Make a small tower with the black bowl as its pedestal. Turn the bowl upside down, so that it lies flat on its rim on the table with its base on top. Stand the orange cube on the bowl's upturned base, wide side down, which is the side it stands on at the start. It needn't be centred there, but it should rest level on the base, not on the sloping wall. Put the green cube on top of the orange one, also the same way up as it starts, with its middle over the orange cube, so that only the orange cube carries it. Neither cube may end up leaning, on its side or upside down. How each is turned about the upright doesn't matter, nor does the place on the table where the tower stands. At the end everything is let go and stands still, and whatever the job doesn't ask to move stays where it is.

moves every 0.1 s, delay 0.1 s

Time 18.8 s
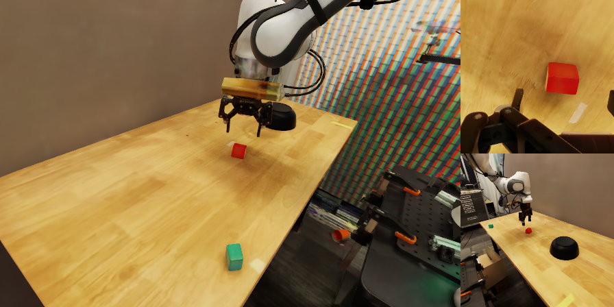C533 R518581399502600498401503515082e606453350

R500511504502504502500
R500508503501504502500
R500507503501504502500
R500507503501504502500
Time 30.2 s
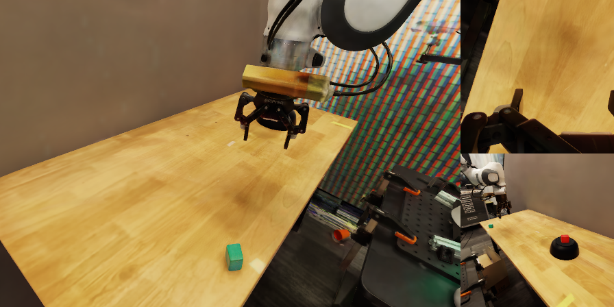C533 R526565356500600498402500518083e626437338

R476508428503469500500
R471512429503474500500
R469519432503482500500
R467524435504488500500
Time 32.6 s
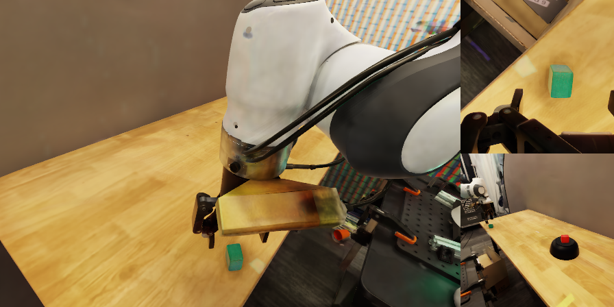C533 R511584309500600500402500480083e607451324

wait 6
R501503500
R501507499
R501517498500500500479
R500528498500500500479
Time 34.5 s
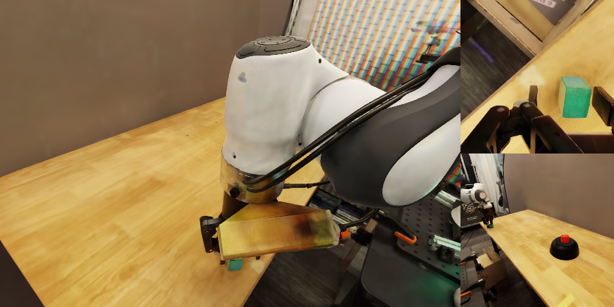C533 R513593308503600501402503480056e604455324

R493505498500500503460
R495505498500500502460
R497503499500501501460
R499501499500500500465
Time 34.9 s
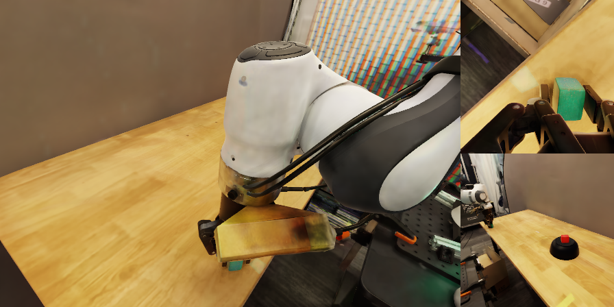C533 R512595308500600500402500480030e603456324

R500499500500500500474
R501499500500500500475
R501499500500500500475
R501490500500500500475
R501481500
R501456500
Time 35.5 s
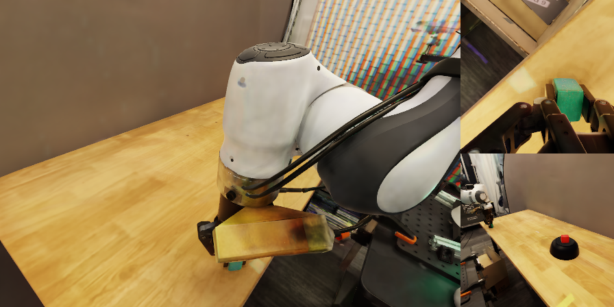C533 R511595308500600500402500481024e603456324

R504433500
R511419514500502498490
R518413528501504498490
R527428553501509497490
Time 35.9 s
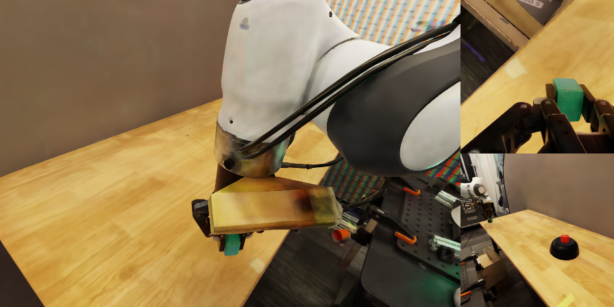C533 R508580308498600500402498481024e608451325

R536446573500513497490
R543466586500519497490
R546478589499524497490
R547485586499528497490
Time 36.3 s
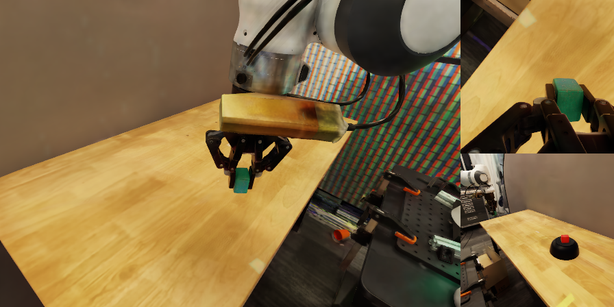C533 R512564328497600501400498495024e619442331

R546487582498531497490
R544488579498532498490
R543489578497533498490
R542490577497533499490
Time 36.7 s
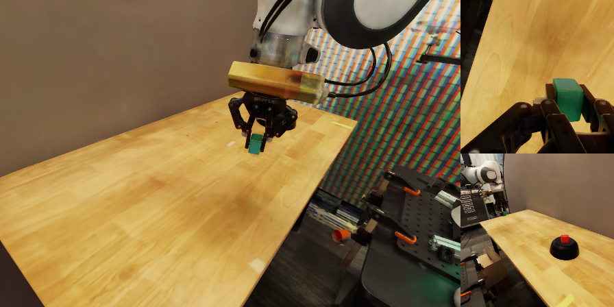C533 R521561356499600503403498525024e624438338

R540491576496534499490
R539493576496534499490
R538494575496534499490
R537495575496533499490
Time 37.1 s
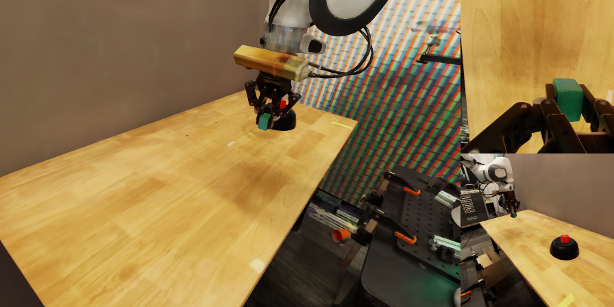C533 R529560383499600503417498556024e627437343

R535496574496533500490
R532497575496533500490
R529498577496534499490
R526501578497532499490
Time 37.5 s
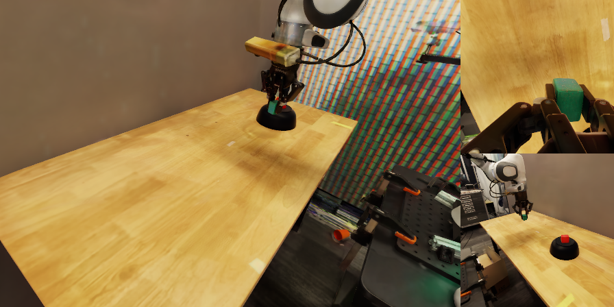C533 R540559408499600503440497580024e628437349

R524502579497529499490
R523504580497524499490
R523505581496520499490
R522507582496515499490
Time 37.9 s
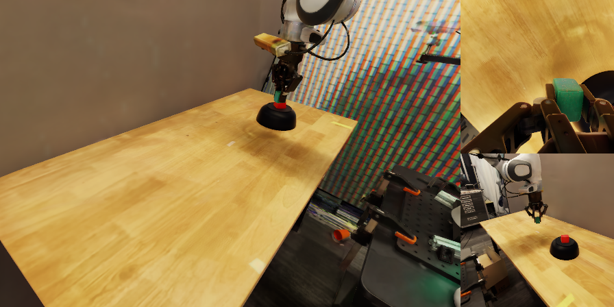C533 R548559434499600503465497594024e625441356

R521508583496510499490
R520513582496504499490
R519517582496500499490
R512519561496498500490
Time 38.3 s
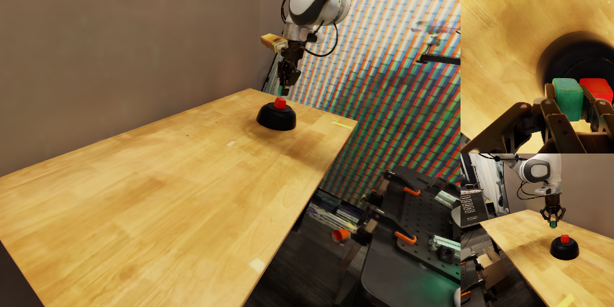C533 R556561459500600503477497597024e619448366

R505519541496498500490
R498514519496498500490
R493508505496497501490
R492504498496497501490
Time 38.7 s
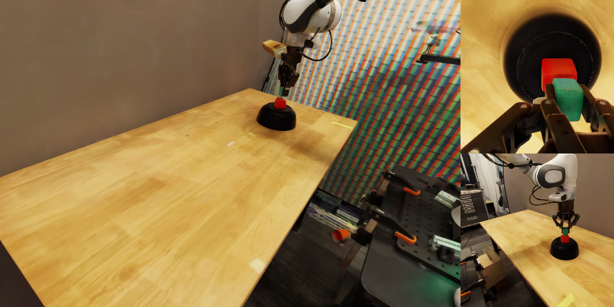C533 R560567473502600503478497598024e615457375

R495503496496498502490
R498502495496498502490
R499502495496498502490
R499501496496498502490
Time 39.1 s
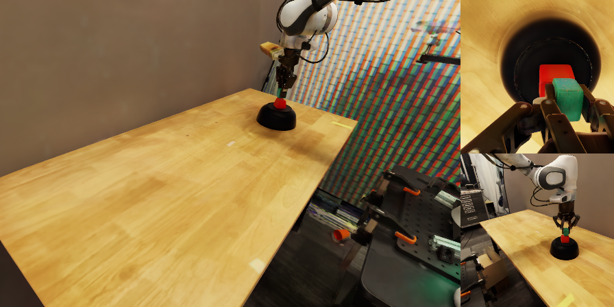C533 R559569474502600503477497597024e614458376

R499500496496498502490
R499500496496498502490
R499499496496498502490
R499499496496498502490
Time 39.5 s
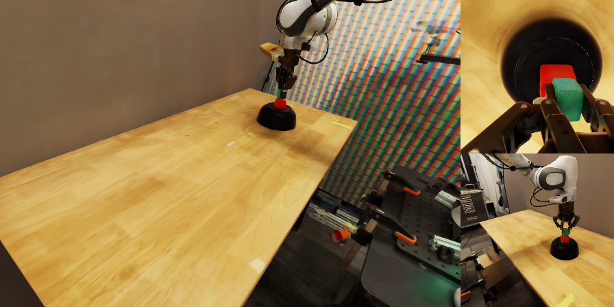C533 R559569473502600503477498597024e614458376

R499499497497499502490
R500499498
hold
hold
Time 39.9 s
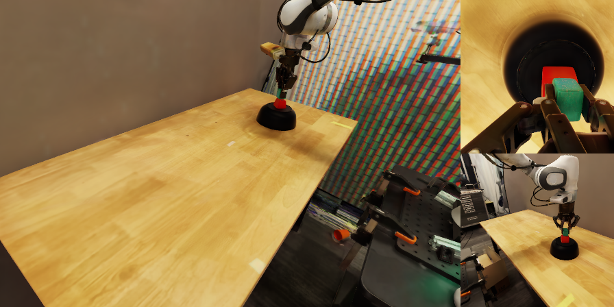C533 R559569473500600501476500597024e614458376

hold
hold
hold
hold
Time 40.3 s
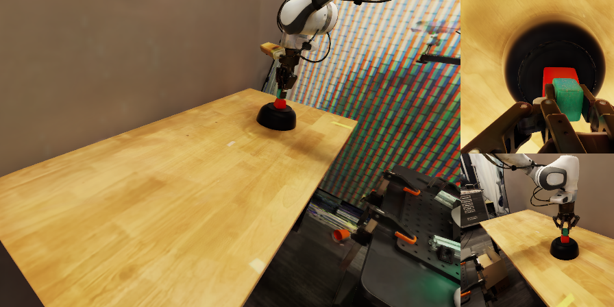C533 R559569473500600500476500597024e614458376

hold
R500501500
R500503500
R500503500
R500503500
R500503500500500500540
R501504500500500500540
R501503500500500500540
R500502501500500500540
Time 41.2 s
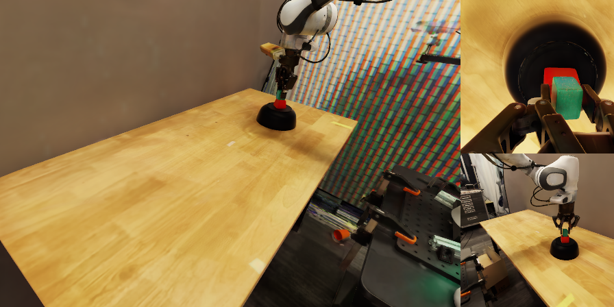C533 R559570472500600500476500597037e614459376

R500495501500500500540
R500488501500500500532
R500474501500500500524
R500461500500500500515
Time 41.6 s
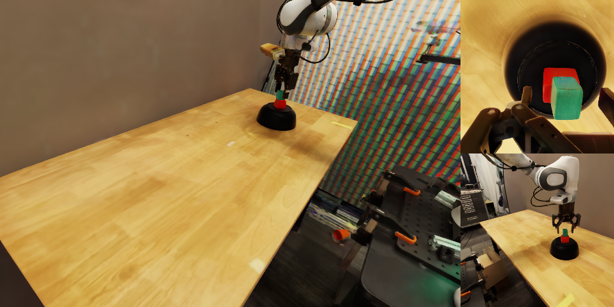C533 R558569473500600500476500597071e615458376

R502448499500500499507
R504441498
R507445498
R508452498501500497500
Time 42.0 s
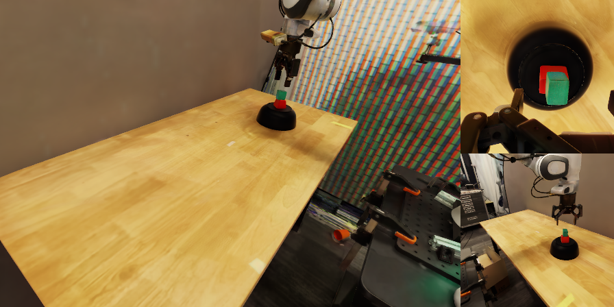C533 R556557473498600499475500597082e617456375

R509467498501501497500
R509478499501501496500
R509488499501501496500
R509493500502501495500
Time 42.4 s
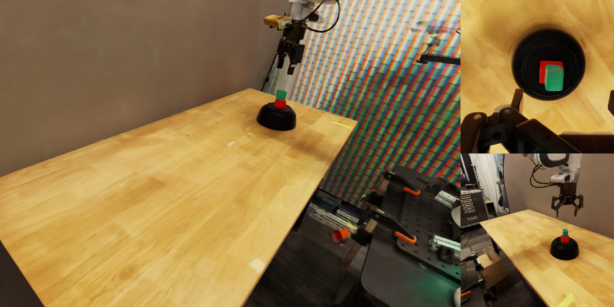C533 R556548473496600498474501597082e619453374

R508495500502502496500
R508495500502502496500
R508495500502502496500
R508495500502502496500
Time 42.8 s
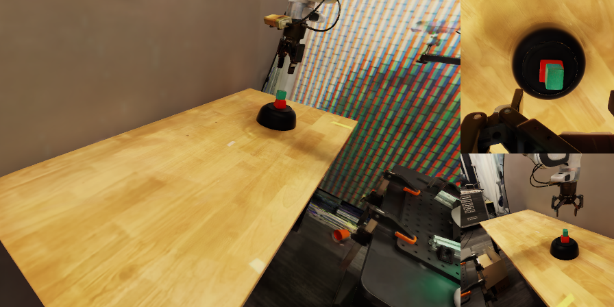C533 R557547473497600499475501597082e619452374

R506495499501501497500
R504496498
R502497498
R502499499
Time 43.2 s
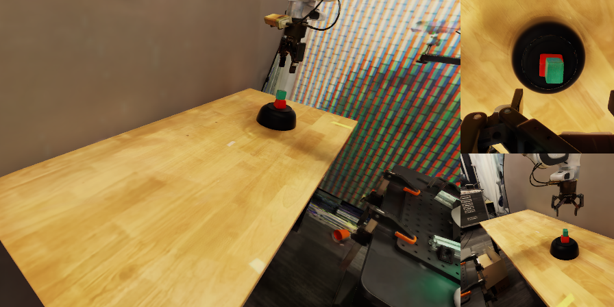C533 R558546473500600500476500597082e619452373

R501500499
hold
hold
hold
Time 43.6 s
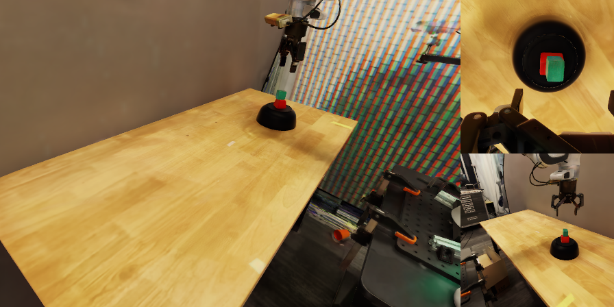C533 R559546473500600500476500597082e620452373

hold
hold
hold
hold
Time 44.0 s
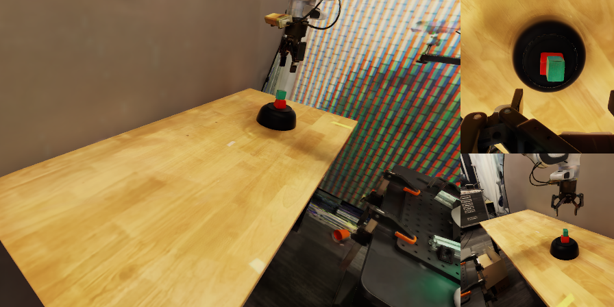C533 R559546473500600500476500597082e620452373

hold
hold
hold
hold
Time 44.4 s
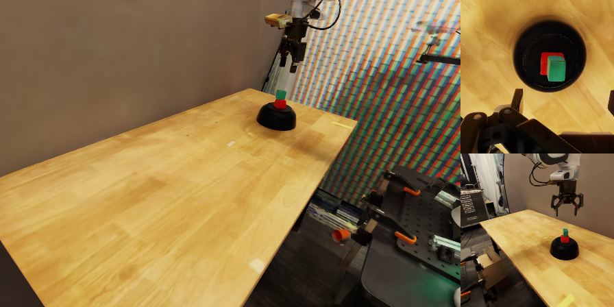C533 R559546473500600500476500597082e620452373

hold
hold
